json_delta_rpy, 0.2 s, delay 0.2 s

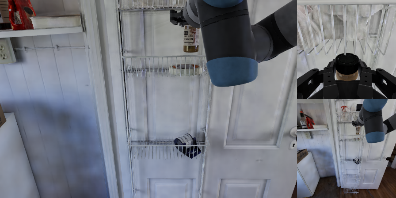R 595 291 389, 94 -26 -21, -26 -96 0, 41. Camera 34 546 398, 91 -20 -37, -23 -97 -3

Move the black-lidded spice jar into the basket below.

{"arm": {"position": {"x": -10.0, "y": 2.7, "z": 0.3}, "grip": 0.01}}
